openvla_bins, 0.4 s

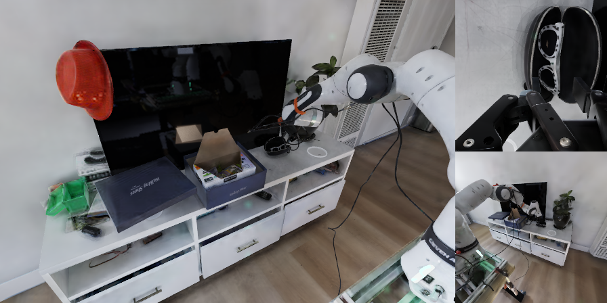R 329 -72 1282, -17 59 79, -46 -76 47, 41. Camera 743, 1 -84 -54

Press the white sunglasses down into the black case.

139 164 129 116 132 123 119
